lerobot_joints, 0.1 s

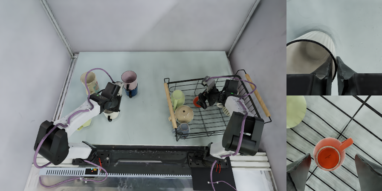R joints -16 84 46 -20 -42 -50, 332 -306 79, 57 53 -63, 70 -71 4, 73. L joints -28 76 49 -34 -8 -12, 263 182 88, 50 -12 -86, -23 -97 0, 5. Camera -174 -3 966, 51 4 -86, 2 -100 -3
{"right_j1.pos": -16.5, "right_j2.pos": 84.1, "right_j3.pos": 46.1, "right_j4.pos": -20.2, "right_j5.pos": -42.3, "right_j6.pos": -49.8, "right_grip.pos": 86, "left_j1.pos": -28.3, "left_j2.pos": 75.9, "left_j3.pos": 48.9, "left_j4.pos": -34.1, "left_j5.pos": -8.1, "left_j6.pos": -12.3, "left_grip.pos": 6}

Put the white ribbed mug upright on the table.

{"right_j1.pos": -16.0, "right_j2.pos": 84.2, "right_j3.pos": 44.7, "right_j4.pos": -19.4, "right_j5.pos": -42.0, "right_j6.pos": -50.1, "right_grip.pos": 85, "left_j1.pos": -27.5, "left_j2.pos": 76.2, "left_j3.pos": 48.7, "left_j4.pos": -34.1, "left_j5.pos": -6.7, "left_j6.pos": -12.2, "left_grip.pos": 1}
